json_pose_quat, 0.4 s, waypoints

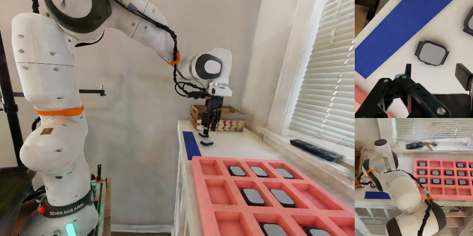R 534 28 69, -2 0 -100, 88 47 -2, 68. Camera 150 -474 286, 39 89 -26, 92 -38 7
{"arm": {"position": [0.534, 0.028, 0.069], "rotation": [0.010, -0.516, -0.856, 0.003], "gripper": 0.068}}

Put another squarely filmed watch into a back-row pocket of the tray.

{"arm": {"position": [0.534, 0.037, 0.020], "rotation": [0.001, -0.663, -0.749, 0.001]}}
